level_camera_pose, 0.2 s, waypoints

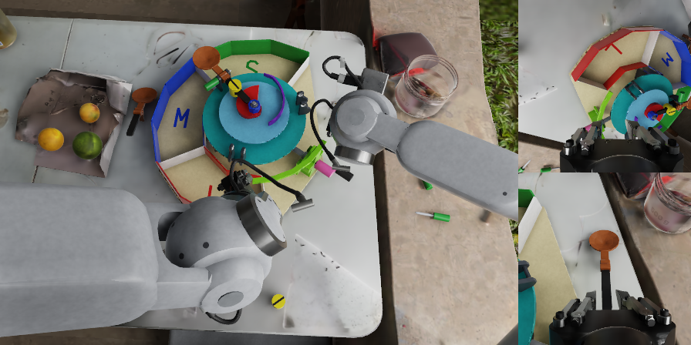R 185 829 414, 11 92 38, 95 1 -30, 28. L -5 647 229, 10 85 51, -57 -37 73, 33. Camera 896, 0 93 37, 100 0 0
R546707353511592538595501470028 L499662307510585551443463573033

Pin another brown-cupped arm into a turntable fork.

R547709354511592538596500470027
